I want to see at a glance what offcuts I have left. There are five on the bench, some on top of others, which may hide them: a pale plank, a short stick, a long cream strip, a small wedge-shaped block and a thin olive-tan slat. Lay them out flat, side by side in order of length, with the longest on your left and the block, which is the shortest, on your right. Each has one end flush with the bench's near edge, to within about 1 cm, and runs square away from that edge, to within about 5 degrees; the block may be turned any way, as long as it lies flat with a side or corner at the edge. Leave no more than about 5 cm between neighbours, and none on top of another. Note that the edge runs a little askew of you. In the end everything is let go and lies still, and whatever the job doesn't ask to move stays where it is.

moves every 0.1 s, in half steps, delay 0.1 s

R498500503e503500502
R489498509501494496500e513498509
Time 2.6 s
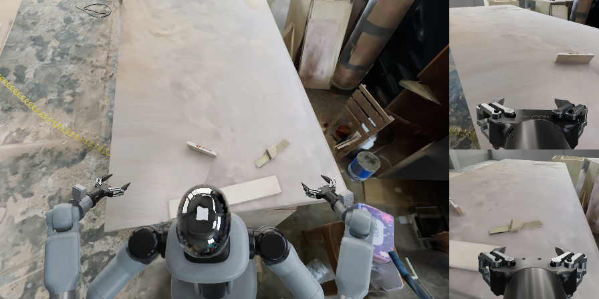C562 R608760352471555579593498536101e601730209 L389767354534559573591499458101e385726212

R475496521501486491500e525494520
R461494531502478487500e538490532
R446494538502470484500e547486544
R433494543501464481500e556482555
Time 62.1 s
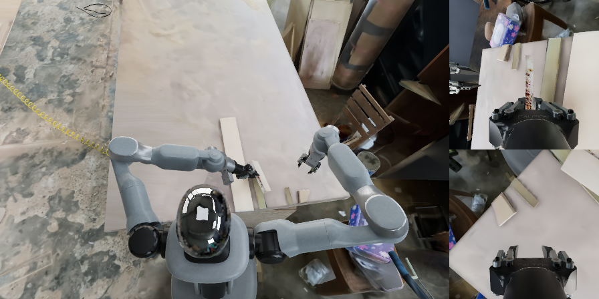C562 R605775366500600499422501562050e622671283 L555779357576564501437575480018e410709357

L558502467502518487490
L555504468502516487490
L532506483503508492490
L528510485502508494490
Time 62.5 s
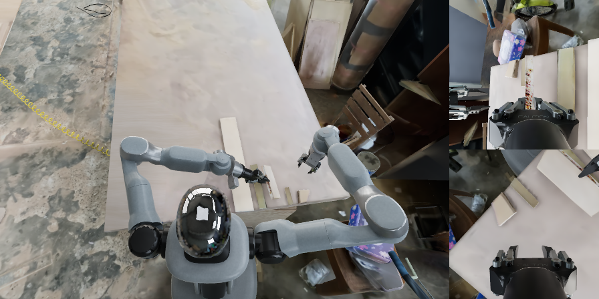C562 R605775366500600499422501562050e622671283 L565780351581558494442580488018e417714360

L530512485500510493490
L530516482500508493490
L516508494
L510512497501502498490
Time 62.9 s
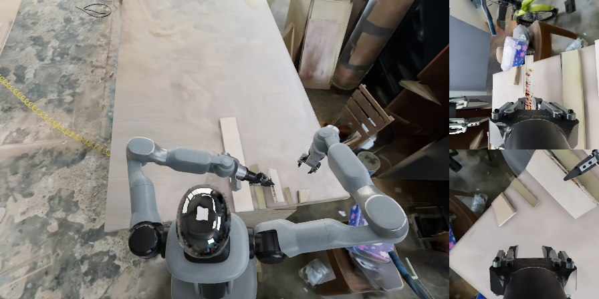C562 R605775366500600499422501562050e622671283 L571783348583554490445583492018e421717361

L508514499501502498490
L505516496
L504512498498502499490
L506510499
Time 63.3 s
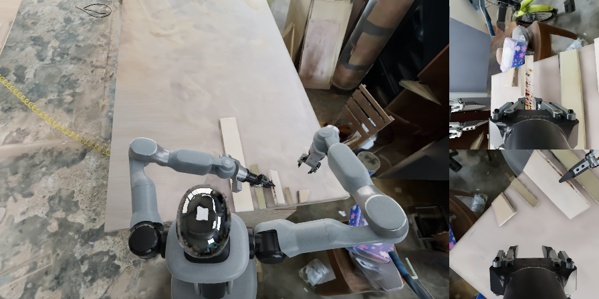C562 R605775366500600499422501562050e622671283 L572786347583554488445583493018e422719361

L503506502
L502504501
L502506501
L500508500
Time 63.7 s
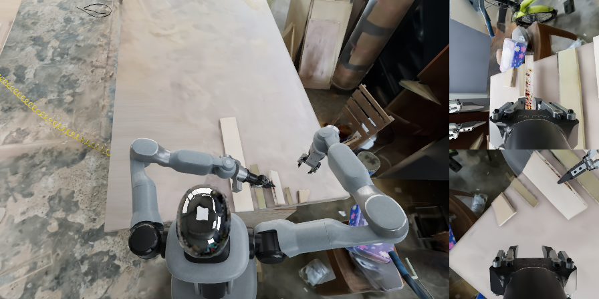C562 R605775366500600499422501562050e622671283 L572787348583554488445583493018e423720361

L500508500
hold
hold
hold
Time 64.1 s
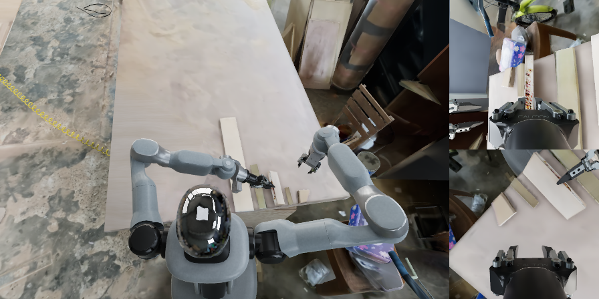C562 R605775366500600499422501562050e622671283 L572788347584554488445583493018e423721361

hold
L500500500501500498514
L500500500501500498511
L500502500500500500522
L500500500500500500516
L497500500500500500522
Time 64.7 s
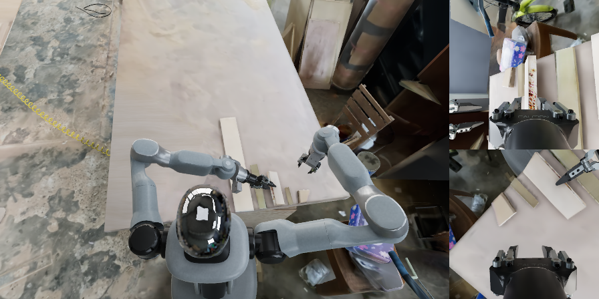C562 R605775366500600499422501562050e622671283 L572788347584553488446584493038e423721361

L496502499500500500515
L491502499500500500510
L490502497e493488500
L487500498e493486500
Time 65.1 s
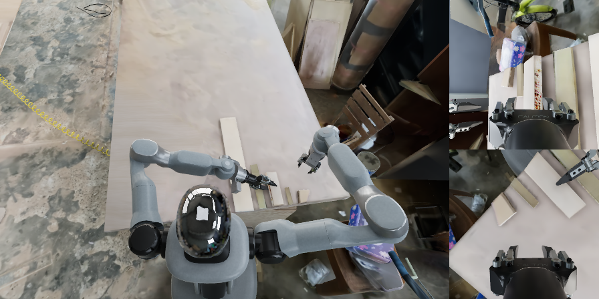C562 R605775366500600499422501562050e622671283 L571789347584553488446584493054e422721361

L487500498
L487498498
L488496496
L484486498
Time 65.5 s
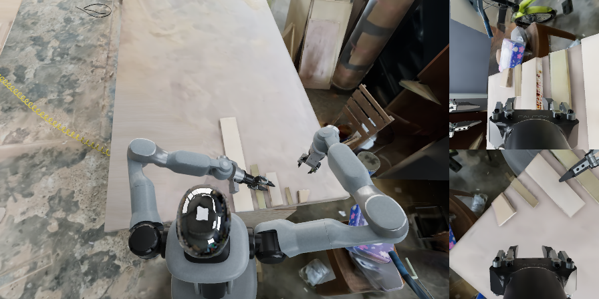C562 R605775366500600499422501562050e622671283 L568789347584553488446584493054e419719360

L482480497
L477466498
L476454495
L475446497
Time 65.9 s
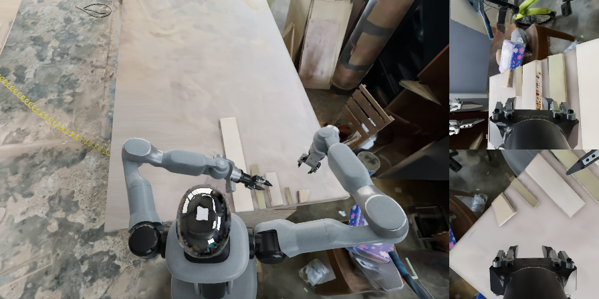C562 R605775366500600499422501562050e622671283 L564783347584554488445583493054e415715359

L473444493
L473446496
L476450495
L482462497
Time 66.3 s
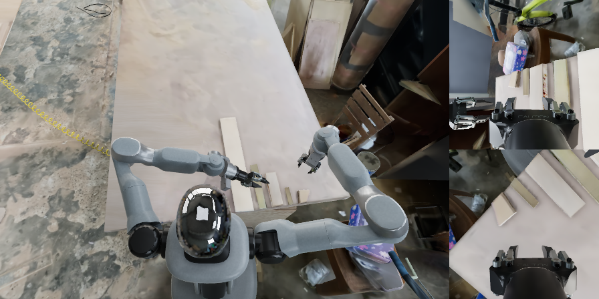C562 R605775366500600499422501562050e622671283 L558773346584554488445583493054e408710356

L487470498
L494484498
L498492499
hold
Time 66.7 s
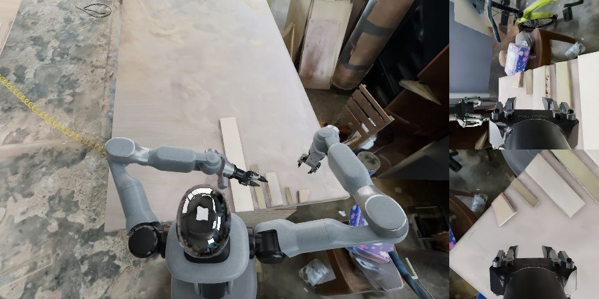C562 R605775366500600499422501562050e622671283 L556770346584553488446584493054e406708355

hold
hold
hold
hold
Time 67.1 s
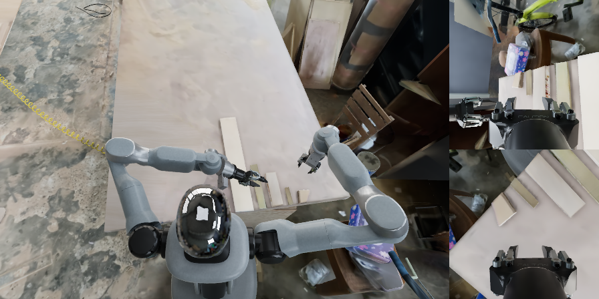C562 R605775366500600499422501562050e622671283 L556770346584553488446584493054e406708355

hold
hold
hold
hold
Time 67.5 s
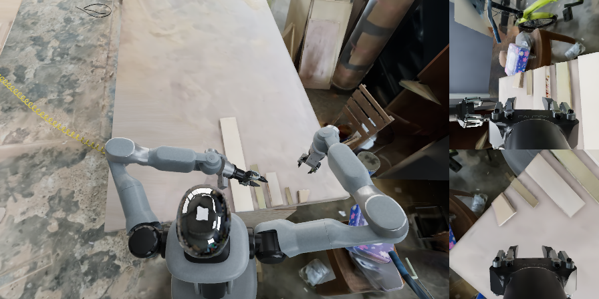C562 R605775366500600499422501562050e622671283 L556769346584553488446584493054e406708355

hold
hold
hold
hold
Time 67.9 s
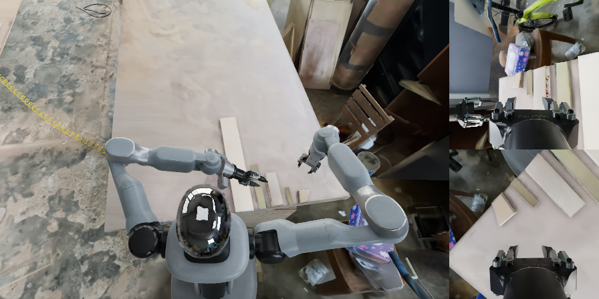C562 R605775366500600499422501562050e622671283 L556769346584553488446584493054e406708355

done
